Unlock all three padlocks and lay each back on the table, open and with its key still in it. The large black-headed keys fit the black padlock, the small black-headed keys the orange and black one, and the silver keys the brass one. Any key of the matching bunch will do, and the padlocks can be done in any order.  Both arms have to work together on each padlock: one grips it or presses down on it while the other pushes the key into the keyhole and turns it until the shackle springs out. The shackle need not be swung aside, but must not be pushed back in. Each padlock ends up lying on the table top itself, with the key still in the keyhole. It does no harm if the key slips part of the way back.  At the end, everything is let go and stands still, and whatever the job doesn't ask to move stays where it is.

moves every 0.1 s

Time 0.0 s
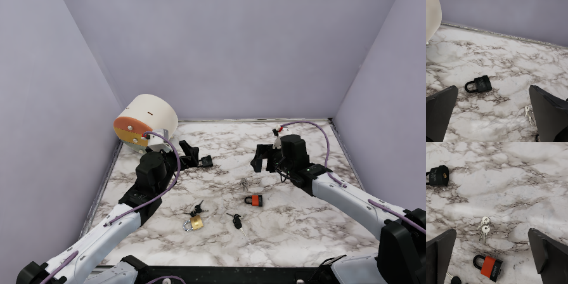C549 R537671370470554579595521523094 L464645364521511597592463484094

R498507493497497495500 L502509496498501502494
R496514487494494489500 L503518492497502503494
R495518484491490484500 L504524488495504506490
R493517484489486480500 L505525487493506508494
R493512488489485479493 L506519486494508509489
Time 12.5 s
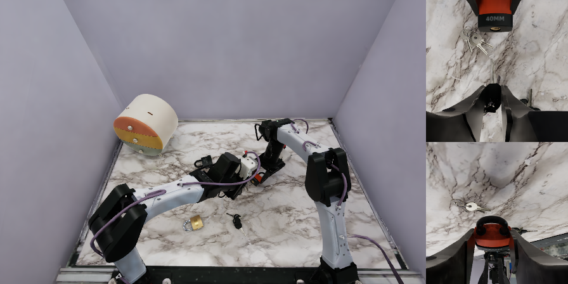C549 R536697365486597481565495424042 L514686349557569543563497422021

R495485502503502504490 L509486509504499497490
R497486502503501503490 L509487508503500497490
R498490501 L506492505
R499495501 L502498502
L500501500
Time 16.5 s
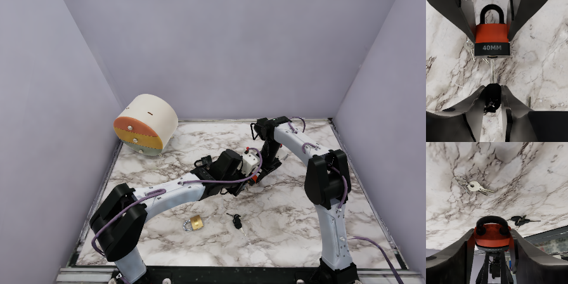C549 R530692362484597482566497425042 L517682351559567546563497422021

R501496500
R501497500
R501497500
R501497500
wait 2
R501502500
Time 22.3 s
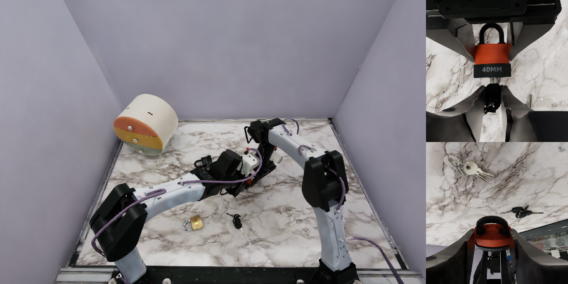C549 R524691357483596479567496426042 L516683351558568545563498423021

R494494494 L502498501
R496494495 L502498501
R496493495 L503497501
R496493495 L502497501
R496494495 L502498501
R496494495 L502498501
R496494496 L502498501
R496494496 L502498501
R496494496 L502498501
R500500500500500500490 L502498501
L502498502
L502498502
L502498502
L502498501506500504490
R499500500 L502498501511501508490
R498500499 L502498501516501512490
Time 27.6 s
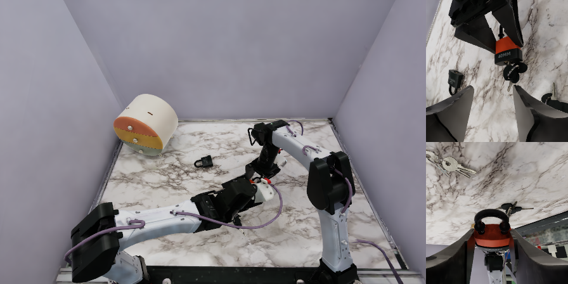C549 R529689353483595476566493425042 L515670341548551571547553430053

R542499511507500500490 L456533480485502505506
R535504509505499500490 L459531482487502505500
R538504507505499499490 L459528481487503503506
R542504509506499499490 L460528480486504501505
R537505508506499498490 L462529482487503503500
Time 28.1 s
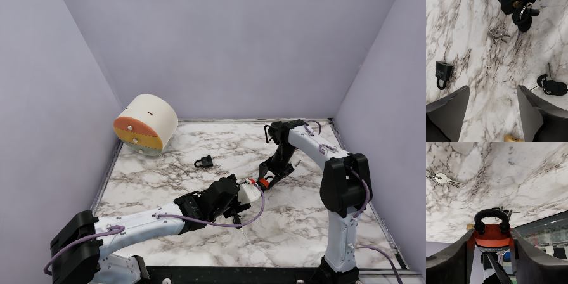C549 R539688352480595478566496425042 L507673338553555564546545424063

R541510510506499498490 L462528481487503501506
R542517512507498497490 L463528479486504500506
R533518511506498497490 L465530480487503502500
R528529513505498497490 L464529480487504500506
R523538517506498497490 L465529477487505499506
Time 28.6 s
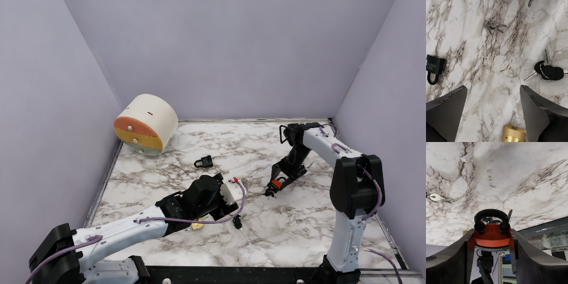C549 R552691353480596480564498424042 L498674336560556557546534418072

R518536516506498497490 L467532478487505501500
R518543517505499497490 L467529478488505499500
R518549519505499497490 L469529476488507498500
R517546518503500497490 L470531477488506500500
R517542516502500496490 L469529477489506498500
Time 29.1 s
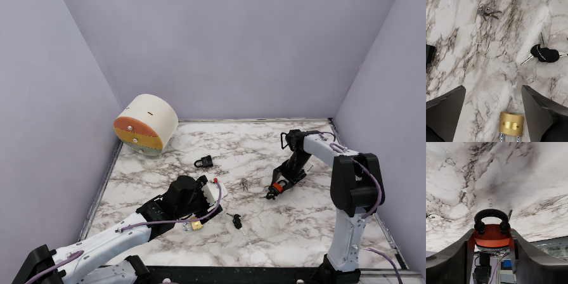C549 R555701355480597484565501424042 L489676334567553552546524415074

R516534515501500496490 L470529474488508497500
R515528513502500497490 L467535472488509496500
R515526511501500497490 L469534473488508496500
R514525509500500497490 L477533472489509497500
R513524507499500496490 L485530474490509499500
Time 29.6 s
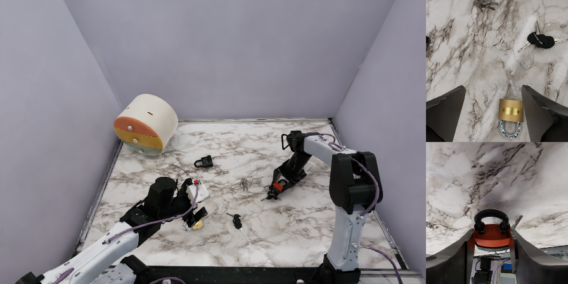C549 R556704358480597486565503424042 L480679331574549546544516412074

R511523506499500496490 L487529475490508499500
R511522505499500496490 L488529476490507500500
R511521506499500497490 L486530477490506500500
R511521505499500497490 L486530477491505500500
R511522505499500497490 L486529477491505499500
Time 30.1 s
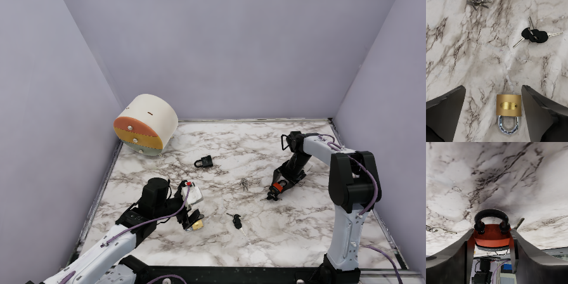C549 R556705358480597486565503424042 L478681330578546542541512410074

R510519504499500497490 L486529477491505499500
R507512503 L489527478491504500500
R504505502 L492525479492504501500
R503504502 L494525479492504502500
R503504501 L494525481492503502500
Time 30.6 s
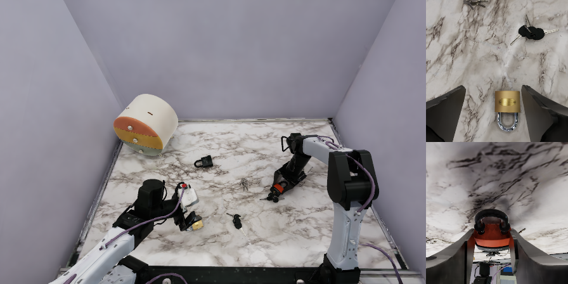C549 R558709359482597485566501425042 L476681329581544539539511408074

R502503500 L493526482491502502500
R502503500 L493526482491501503500
L494523484492501503500
L496515488494501502500
L498508492496501501500
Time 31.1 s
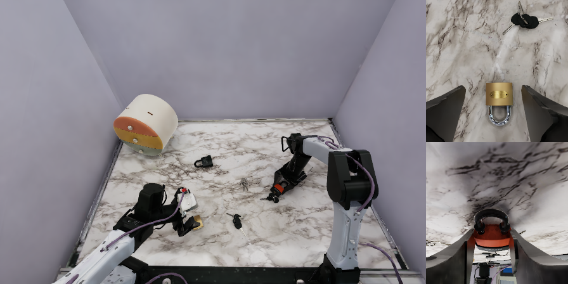C549 R559710359482597485566500425042 L474687325581547536537506407074

L499505495497500501500
L499502498
hold
hold
hold
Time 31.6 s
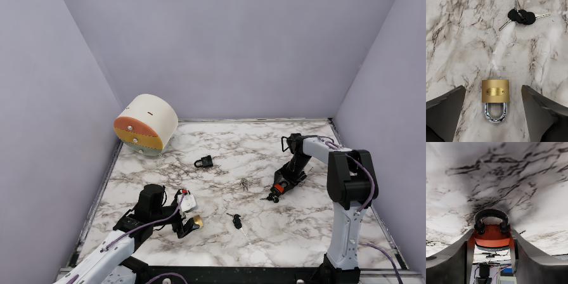C549 R559710359482597485566500425042 L474688324580549534537504407074

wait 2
R500500500500500500522
R500499500500500500522
R500498500500500500521
R500497499
R499492499
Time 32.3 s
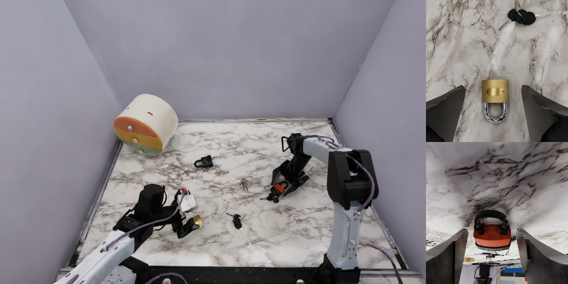C549 R559710359482597485565500424063 L474688324580549534537504407074

R499486499
R499471500501498500500 L500500501
R499457501502495500500 L500502501
R499452504503495500500 L500502501
R494451505506488500492 L500503502
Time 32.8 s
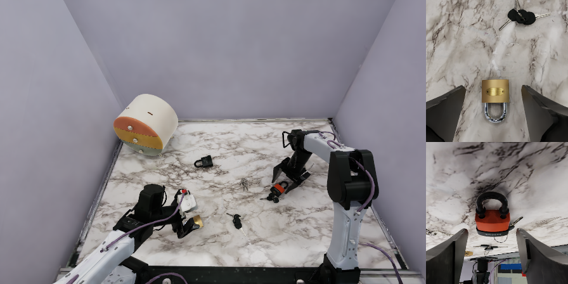C549 R559704360483597483568499426062 L474688324580549534537504407074

R490454502507482500492 L500505502
R481463502508476501490 L500506502
R472472502509472501495 L499507502
R467481503509471501493 L500507502
R467487504508471500500 L500506502
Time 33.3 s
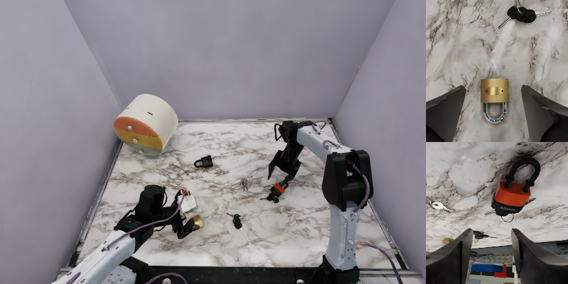C549 R551695361484598486585506448049 L474690324580549534537504407074

R469491507507472500493 L500506502
R470495508507472500495 L500506502
R470496507506472500492 L500506503
R470495506507471500495 L501506502
R468495507507471500500 L500505503
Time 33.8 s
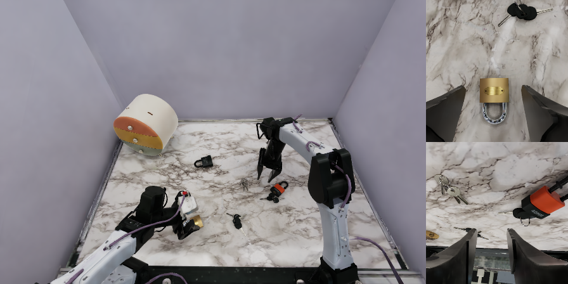C549 R539695363487599489597510479039 L474691324580549534537504407074

R468495506508471500500 L500505503
R469498506507472500500 L500505503
R473499505507474500500 L500506502
R479499505506479500500 L500505502
R483500505505484500500 L500504502
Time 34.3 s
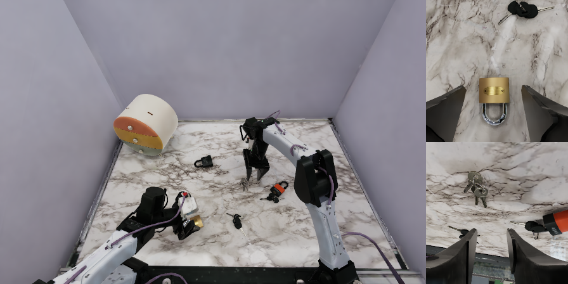C549 R529697364489599491599512510039 L474693324580549534537504407074

R486499505504488500500 L501503502
R487499505504490500500 L501503502
R487499504504492500500 L500503502
R486499503504492500500 L499503502
R486498504504493500500 L500503501
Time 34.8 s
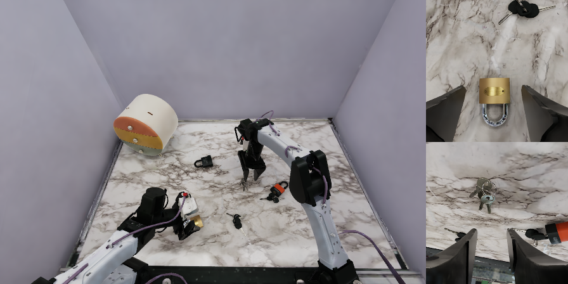C549 R526699365490599491597512519039 L474693324580549534537504407074

R485498505504493500500
R487498504504494500500
R490496503504495500500
R493495502503497500500
R494494503503498500500
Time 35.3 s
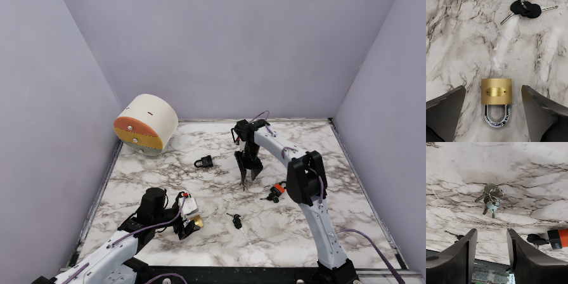C549 R524700365490599492596511524039 L474694324580548535537505407074

R494494503503498500500
R494494503503498501500
R494495502503498501500
R496496500
R497497501
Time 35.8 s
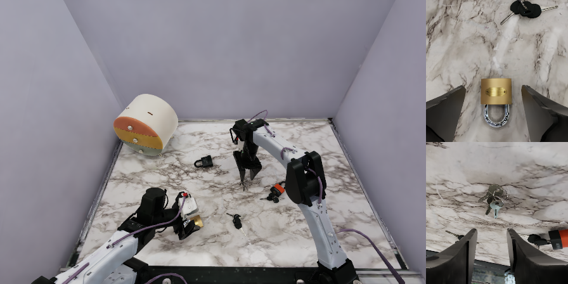C549 R523699365491599493596511526039 L474694324580548535538505407074

R499497501
R500497502
R500497501
R500497501
R500497501
R501497501
R500497501
R500497501
R500497501
R500497501
R500497501
R500497501
R500497501
R500497501
R500497501
R500498500
hold
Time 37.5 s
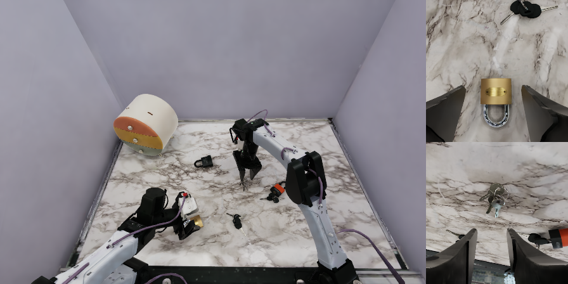C549 R523699366490599494596511526039 L474694324580548535538505408074

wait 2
R501502500
R501502500
R502511503500501499490 L500508500500500499492
R503518505501502499490 L500514500500500499492
R503519505501502499493 L501513501501500498494
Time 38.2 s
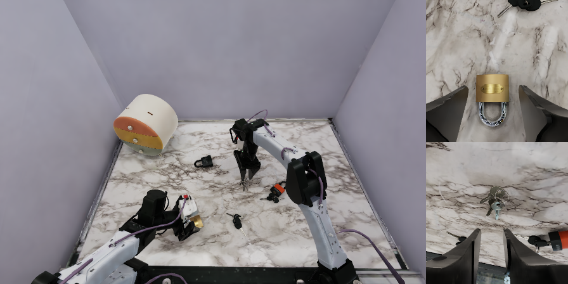C549 R523700366490599495596511526030 L473698323579551533538502407067

R503522504501503499500 L503508504503500497500
R501519506502503499500 L505502508506500496500
R501519506502503499500 L505502508506501496500
R501516505501503499500 L505501507506501496500
R502516503 L505499508506501496500
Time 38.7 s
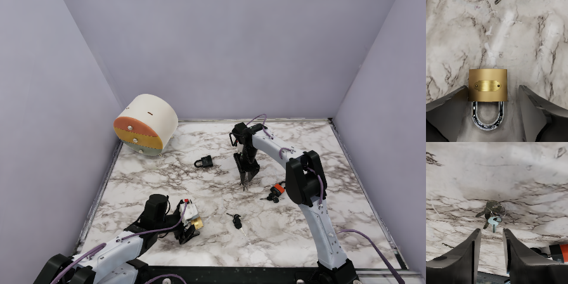C549 R522705367490599497596510526029 L473704322579551533538501408067

R502515502 L505497508506501496500
R503516500 L505497507505501497500
R503517500 L504497506505501497500
R503518499498502499500 L504497505504501497500
R503517498498502499500 L503497504504501498500
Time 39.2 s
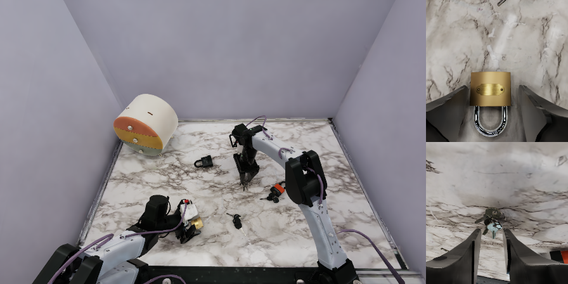C549 R522707368490599498596510526029 L474705324580548535538503408067

R503514499498502499500 L502498503503501498500
R503512499498502499500 L501498502
R503510499498502499500 L501498502
R503510499498502499500 L501498501
R503510498498502499500 L501498501
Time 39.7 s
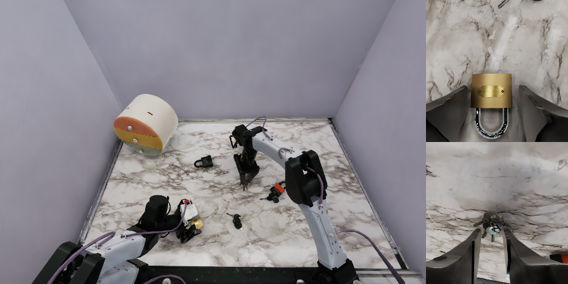C549 R523708368490599498596510525029 L474705324581547535538504408067

R502509498498502499500 L501498501
R502508498 L501498501
R501506499
R501505498
R501505498
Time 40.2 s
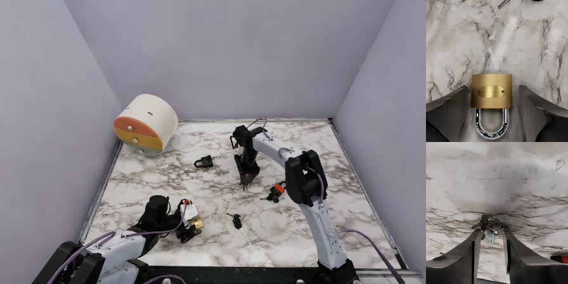C549 R523709368490599498597510524029 L475705324581547535538504408067

R501505498
R500504499
R500503499
R500503499
R500503499
R500503499
R500503499
R500503499
R500503499
R500503500
R500503499499500499471 L500500500500500500460
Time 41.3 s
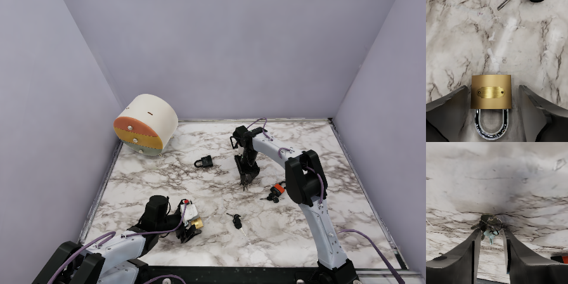C549 R523710368491600498597510523024 L475704324581547535537504407061

R500503500499500499471 L500500500500500500460
R499502500499500500482 L500500500500500500460
R500502500500500500483 L499500500500500500460
R500502500500500500483 L499500500500500500460
L500500500500500500460
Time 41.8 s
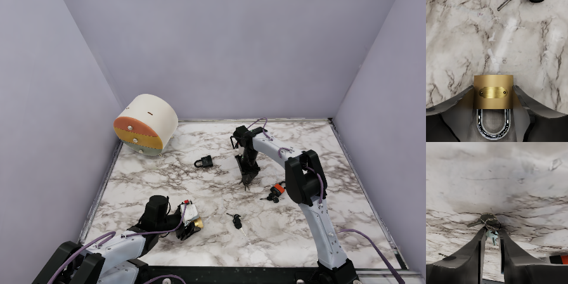C549 R524710368491600497597510523018 L475704324581546535537504407048

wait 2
R500497500 L500496500
R500493500 L500491500
R500473500500504500490 L500474500
R500454500500509500490 L501458501501501501490
R502441500501516500490 L514449507503502501490
R505435499503522501490 L525449511504502502490
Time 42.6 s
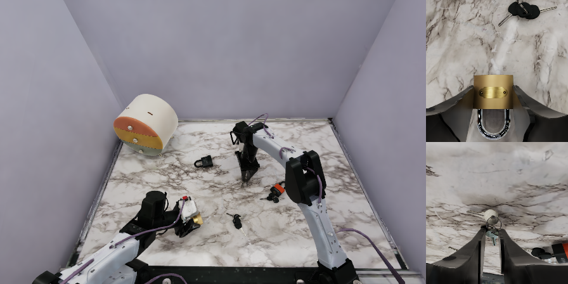C549 R522704369491600497598509515018 L477693324582545535535508407048

R516443492502525500490 L536470510502502504490
R525445489503527500490 L539486511501500504490
R525448491505522501490 L530492515501496503490
R528454491506522501490 L533486523506495500490
R529463491507522501490 L540475530510495497490
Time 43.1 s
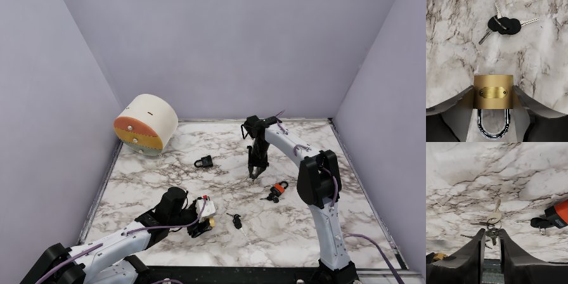C549 R530695367492600498599507489018 L487695322580553526528505404048

R525472491506518501490 L540471531512496495490
R525473494508519502490 L544470531512496494490
R526473499510521502490 L545470531513496494490
R522474499510518502490 L542471528511496494490
R525473499510520502490 L546471528512496493490
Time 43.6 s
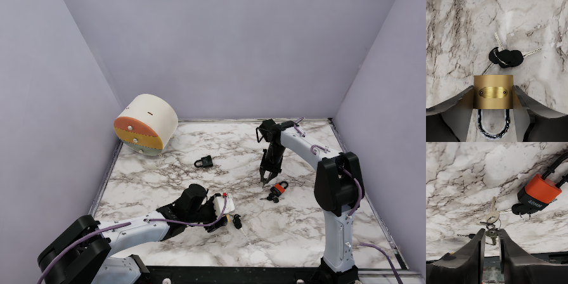C549 R542693361494600498593505463018 L502694326580554526525511404048

R526474499511521502490 L548470529512496493490
R523476498510518502490 L543471526511496493490
R525476497510519502490 L547470527511497493490
R528476499510521501490 L548470527511497492490
R524478498509518501490 L544471525510497492490
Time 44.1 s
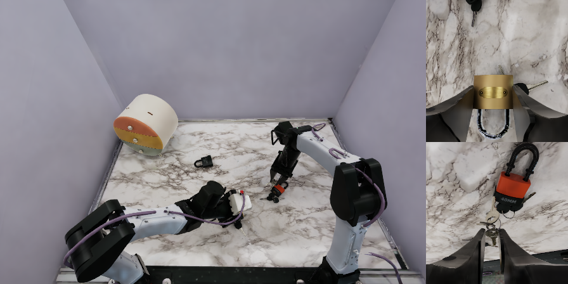C549 R552692358494600502581506442018 L515693330580553528522516404048

R527478497509519501490 L547472524510497492490
R528478497510520501490 L549471524510497492490
R524480496509517500490 L545471523509497491490
R526479496509519500490 L549470523510498491490
R528480497509520500490 L549470523510498491490
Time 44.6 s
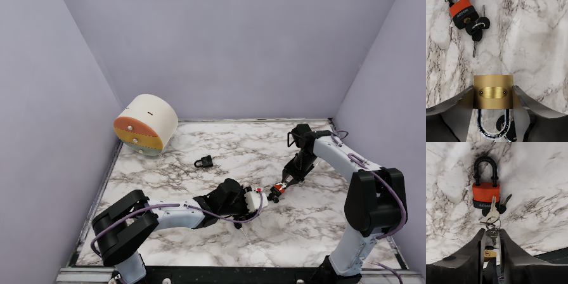C549 R562691355495600505566507425018 L528693334581551528520520404048

R525482496508518500490 L546470522509497491490
R528482495509519500490 L549470521509498491490
R529481495509520499490 L549471521509498491490
R525482496509517499490 L544471520509498491490
R526482496509518499490 L545472519509498492490
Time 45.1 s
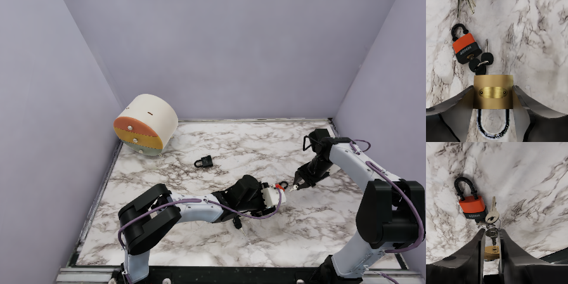C549 R573690352497600508546509412018 L543692338583548528519523405048

R526483497509518499490 L542472518509498492490
R525484495508517499490 L544471519509498492490
R518484497507512499490 L533474515507498493490
R514484498507510499490 L528476513507497494490
R511486498507509499490 L524477512506497494490
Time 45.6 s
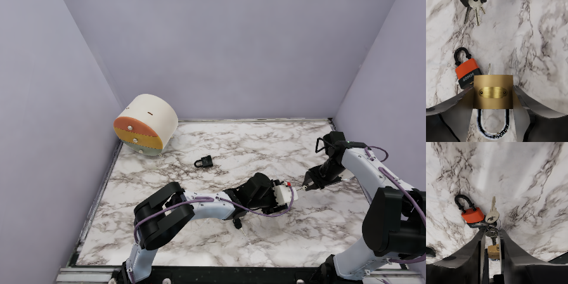C549 R581689350498599511530511405018 L553690341585545529518526405048

R511486496507509498490 L526477513506497494490
R511485497507508498490 L524477512506498494490
R510485498507507498490 L522477511506498495490
R509485499507506498490 L520477510506498495490
R508487498506506498490 L520477509505497495490
